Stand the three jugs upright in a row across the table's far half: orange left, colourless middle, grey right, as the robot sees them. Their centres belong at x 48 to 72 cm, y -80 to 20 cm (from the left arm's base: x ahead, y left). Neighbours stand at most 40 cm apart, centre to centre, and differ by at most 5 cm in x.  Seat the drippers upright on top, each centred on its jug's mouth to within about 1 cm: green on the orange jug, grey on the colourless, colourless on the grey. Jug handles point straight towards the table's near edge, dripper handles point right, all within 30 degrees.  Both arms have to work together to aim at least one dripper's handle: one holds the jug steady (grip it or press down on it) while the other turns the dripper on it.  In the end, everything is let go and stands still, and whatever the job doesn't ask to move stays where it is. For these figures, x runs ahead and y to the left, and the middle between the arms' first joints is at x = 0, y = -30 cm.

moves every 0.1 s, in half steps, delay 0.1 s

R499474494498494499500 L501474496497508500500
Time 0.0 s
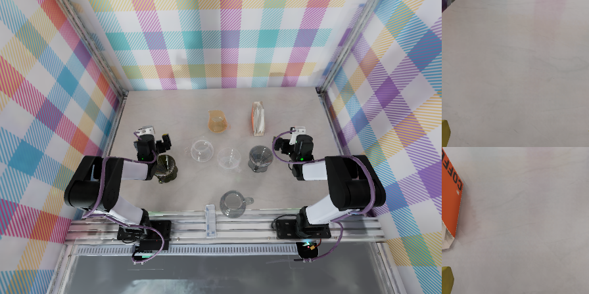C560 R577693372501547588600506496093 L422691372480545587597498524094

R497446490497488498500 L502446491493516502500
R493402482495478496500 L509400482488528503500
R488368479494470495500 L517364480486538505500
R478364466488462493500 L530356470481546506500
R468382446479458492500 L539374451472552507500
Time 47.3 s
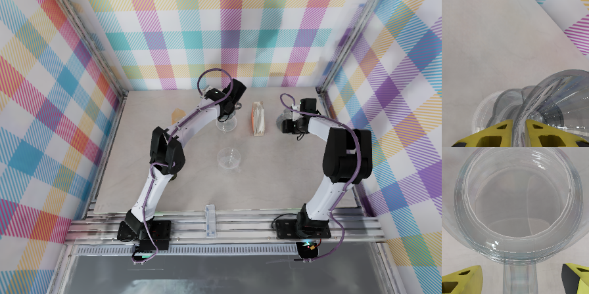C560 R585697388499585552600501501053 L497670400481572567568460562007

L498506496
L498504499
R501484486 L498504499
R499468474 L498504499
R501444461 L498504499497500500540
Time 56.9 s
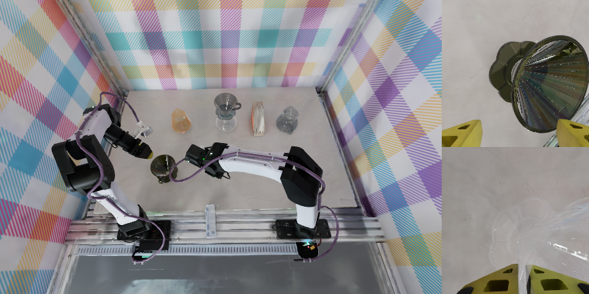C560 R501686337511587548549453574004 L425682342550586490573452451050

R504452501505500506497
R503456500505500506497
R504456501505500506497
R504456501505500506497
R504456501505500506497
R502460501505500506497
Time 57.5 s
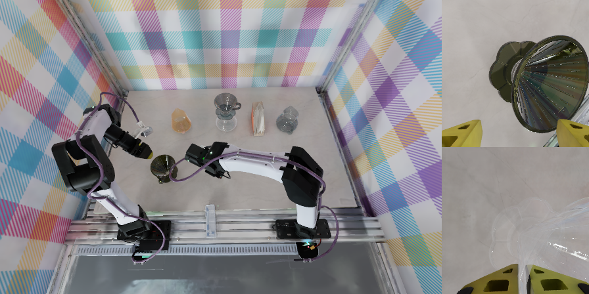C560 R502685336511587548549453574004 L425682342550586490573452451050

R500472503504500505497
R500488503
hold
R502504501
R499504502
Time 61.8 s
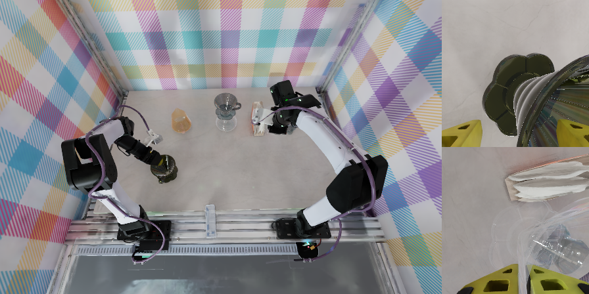C560 R553661367495590543516458589004 L432695341550586491573452451050

R519482552510472517497
R516488549508468516497 L498500499500500500460
R514488548505464516497 L500500500500502500460
R526486559505464516497 L500500500500500500469
R519490542504472515497 L500500500500500500489
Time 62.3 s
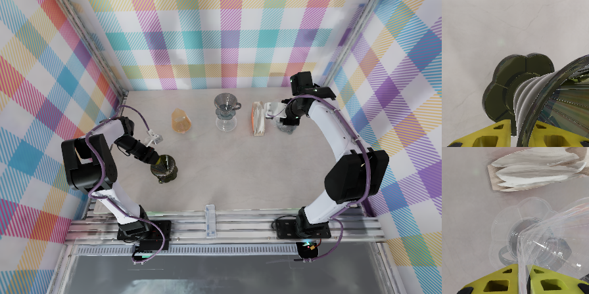C560 R565660377488589543506457590004 L432695341550586491573452451008

R518494533502470514497
R519496532499466514497
R531494546500464517497
R522496531501472516497
R520506527498472516497
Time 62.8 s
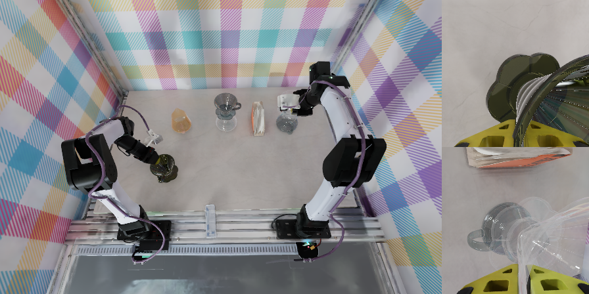C560 R579659388484589542496456590004 L432695341550586491573452451005

R516510525498468516497
R526512539500466517497
R524532531500472517497
R508548516500476517497
R480536503500480517497 L500482500
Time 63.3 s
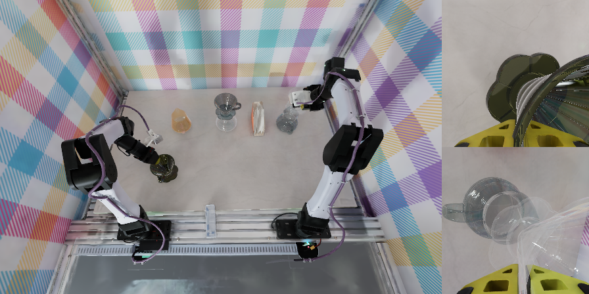C560 R589663394480590539486458590004 L432695341550586491573452451005

R469522502501484518497 L498466499
R468510506504488518497 L498452499
R470510507504490518497 L499440502
R470510507502492517497 L498436503
R470508507502492517497 L500438500
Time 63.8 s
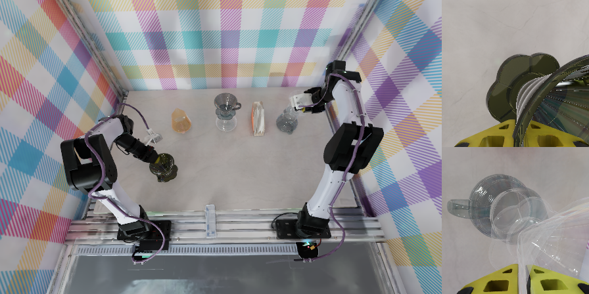C560 R589665393478590537482459590004 L432692342550586490573452452005

R472506507502494517497 L501448496
R478504506502494514497 L501452496
R482502504502496511497 L500454497
R488498503502498507497 L498454499
R494498501 L498452499
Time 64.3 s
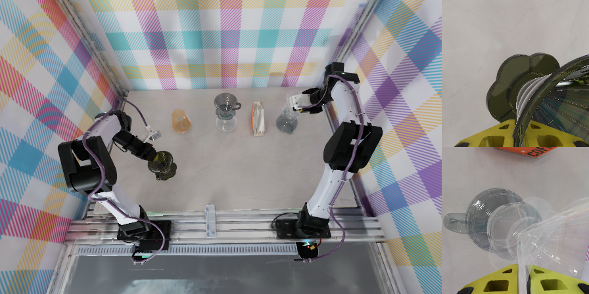C560 R586667394471588537483457589004 L432688341550586489573451452005

L498454499
R500496500 L498460499
R500494500 L498466499
R501494498 L498470499
R501496498 L499470502
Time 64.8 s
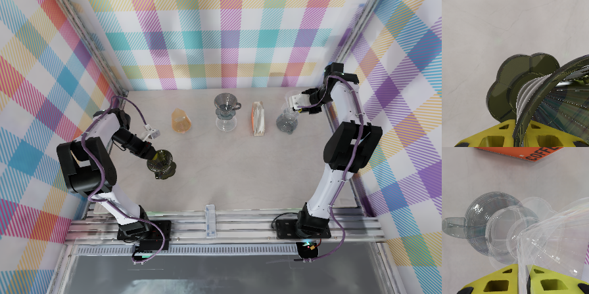C560 R586667394469588537483457589004 L432685341550586489573451452005

R501496498 L499470502
R501496498 L499476502
R501496498 L498486499
R501496498 L500496497
R501496498
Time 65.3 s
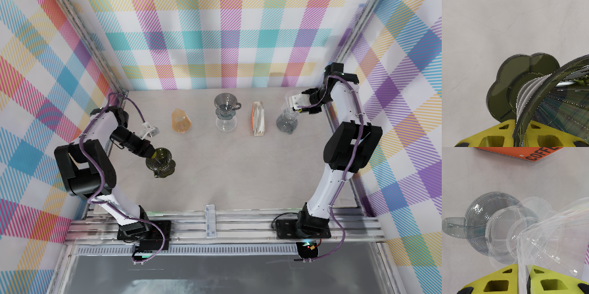C560 R586667394469588537483457589004 L432681341550586491573452451005

R501496498
R501496498
R501496498
R501496498
hold
R500496500
hold
R501496498
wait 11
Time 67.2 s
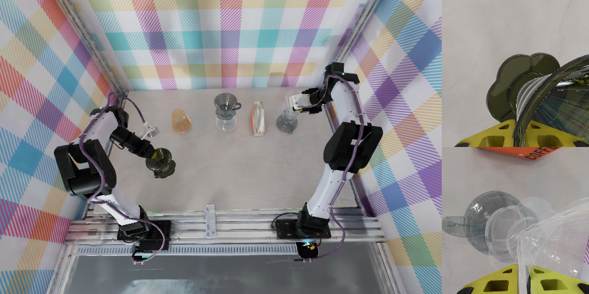C560 R586666394470588537483456588004 L432681341550586490573452451005

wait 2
R498502496 L499478504510500503497
R497502490502498501497 L498456506521500506497
R498500489 L500426507531500508497
R499498492 L500404510540498510497
R500494500507498500497 L500412507537498507497
R500496503507498500497 L502416504528496506497
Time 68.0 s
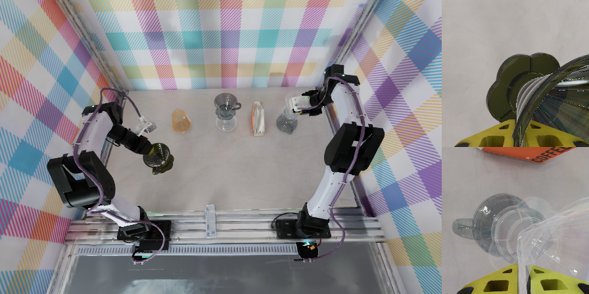C560 R585667391470588536483458589004 L431671343547588505575464444005

R501498508507498500497 L503418502522496504497
R502498511506498499497 L503414502518494503497
R502498511 L507410508513490500497
R501498508 L510410513505486496497
R501498508 L512412517502482494497
